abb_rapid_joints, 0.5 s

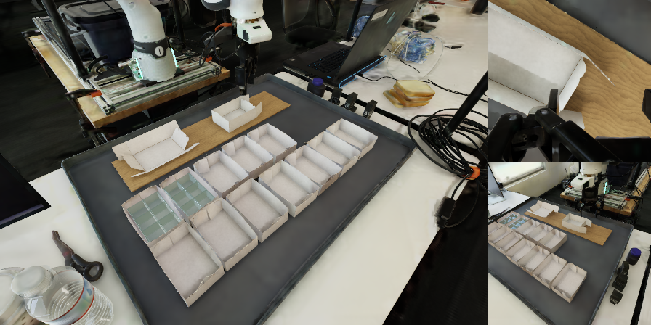R joints 27 3 -8 -156 0 161 -10, 380 134 72, 0 1 -100, -49 87 1, 77. Camera 919 -362 469, -52 47 -72, 66 75 1
MoveAbsJ [26.9,2.5,-7.9,-156.2,-0.1,160.6,-10.0], vmax, fine, tool0;
g_MoveTo 76.6;

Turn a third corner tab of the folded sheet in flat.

MoveAbsJ [26.5,4.5,-7.8,-155.7,0.2,161.8,-10.4], vmax, fine, tool0;
g_MoveTo 76.9;
